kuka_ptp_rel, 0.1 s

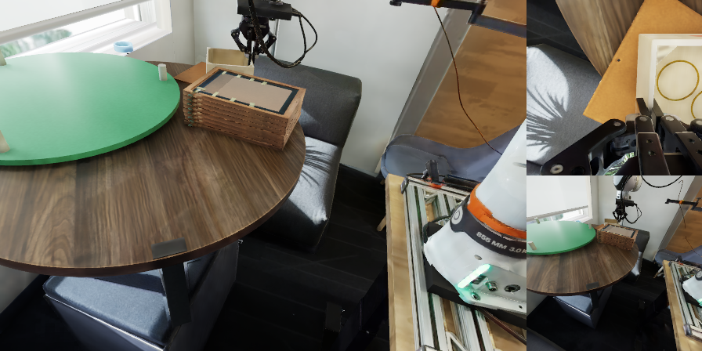R joints -17 34 -15 -88 10 122 27, 617 -342 73, 1 0 -100, 88 47 1, 6. Camera 295 485 391, 21 -74 -65, -93 -36 12

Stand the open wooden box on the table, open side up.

PTP_REL {A1 0.04, A2 -0.78, A3 -0.25, A4 1.28, A5 -0.21, A6 -2.05, A7 0.10}
GRIP(0.4)
